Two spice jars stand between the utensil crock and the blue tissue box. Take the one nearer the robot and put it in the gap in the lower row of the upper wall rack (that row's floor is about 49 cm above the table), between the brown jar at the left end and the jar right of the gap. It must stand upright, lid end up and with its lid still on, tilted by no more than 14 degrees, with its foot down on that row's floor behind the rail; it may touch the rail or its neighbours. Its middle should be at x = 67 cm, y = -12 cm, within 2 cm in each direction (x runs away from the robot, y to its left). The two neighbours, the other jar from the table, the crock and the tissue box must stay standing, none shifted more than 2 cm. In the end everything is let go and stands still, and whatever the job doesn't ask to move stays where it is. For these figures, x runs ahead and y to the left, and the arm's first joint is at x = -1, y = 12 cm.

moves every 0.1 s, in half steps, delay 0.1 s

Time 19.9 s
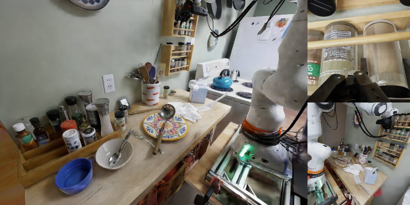C528 R542477520460573556418498443045e613456375

R496502498500500498506
hold
R496496500
R496494500
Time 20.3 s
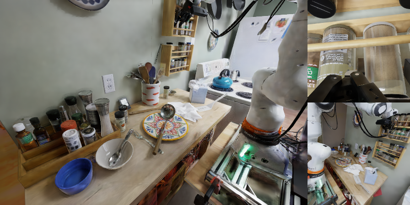C528 R542478519460573555418499442051e613456375

R496494500
R496494500
R496494500
R496494500
R502486494
R506476488
R518456472
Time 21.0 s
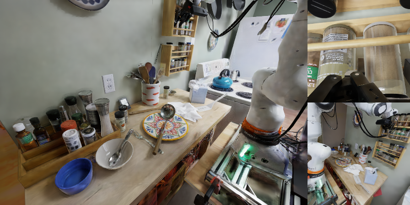C528 R542478519461573556418500442051e614456375

R528440458
R542424442
R554416434
R560422438496500502537
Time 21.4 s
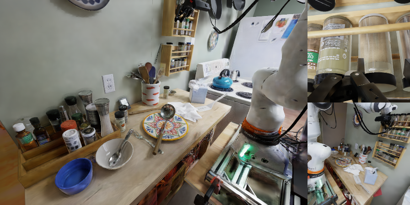C528 R544469514460572557418500442051e619455373

R562430444496502502537
R548460464496502500535
R534484482496504498526
R522502498496504496517
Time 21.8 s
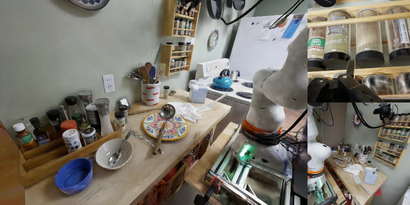C528 R549458505457571556419498441076e628455370

R518512506496504496508
R516514508498504494500
R516512510498504496500
R514510510498504496500
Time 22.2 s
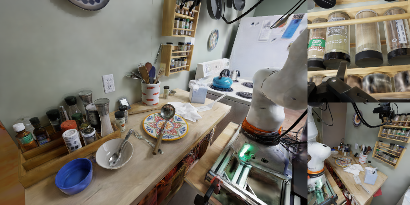C528 R550458504458572555419498441088e629455369

R510508508
R504504506
hold
hold
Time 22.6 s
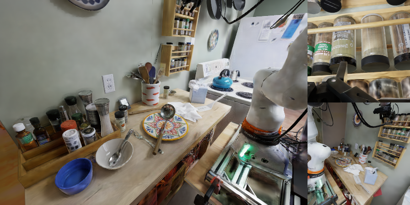C528 R552459506460573555418499442088e629455369

R498496500
R500494500
R500494500
R500496500
hold
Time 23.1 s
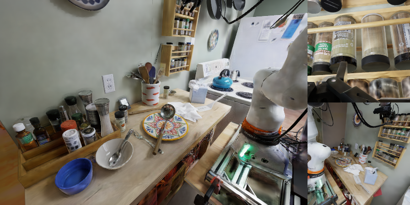C528 R552459506460573556418499443088e628455369

hold
hold
hold
hold
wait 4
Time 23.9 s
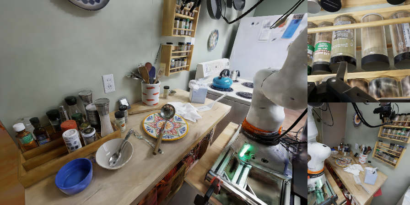C528 R552459506460573555418499442088e628455369

hold
hold
hold
hold
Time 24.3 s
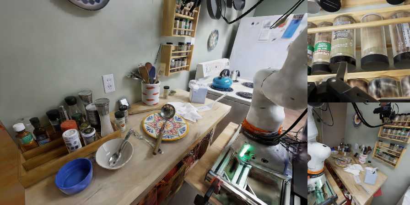C528 R552459505460573555418498442088e628455369

hold
hold
hold
hold
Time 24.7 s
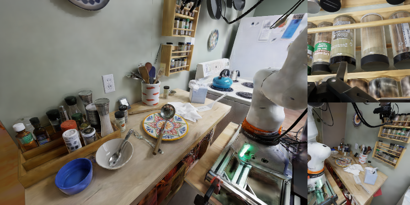C528 R552459505460573555418498442088e628455369

done
